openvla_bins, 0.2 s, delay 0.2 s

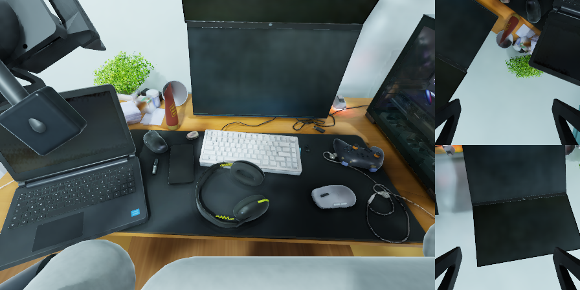R 308 -44 207, -14 -38 91, -99 -3 -17, 89. L -185 -101 263, 3 -8 100, -86 51 7, 89. Base. Camera 533, 0 -72 -70

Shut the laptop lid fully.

128 128 128 128 128 128 253 128 128 128 128 128 128 252 135 131 128
